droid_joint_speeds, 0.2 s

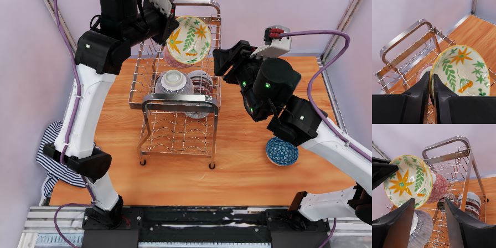R joints 56 72 87 -11 40 26, 297 -46 478, 96 26 3, 25 -85 -47, 41. L joints -27 99 138 -51 13 16, 387 79 500, 74 -63 -23, -67 -71 -22, 6. Camera -189 30 962, 51 3 -86, 1 -100 -3

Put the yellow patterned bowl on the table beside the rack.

[0.00, 0.00, 0.00, 0.00, 0.00, 0.00, 0.52, -0.03, 0.00, -0.02, 0.03, 0.00, -0.05, 1.00]
